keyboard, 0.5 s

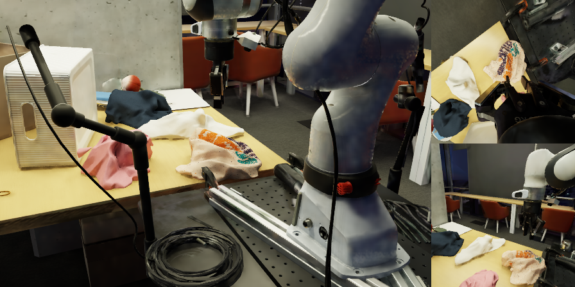R 8 324 1088, -1 100 -1, -14 -2 -99, 37. Camera 515, 0 38 93, 100 0 0

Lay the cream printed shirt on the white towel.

> d1 f21 w3 q1
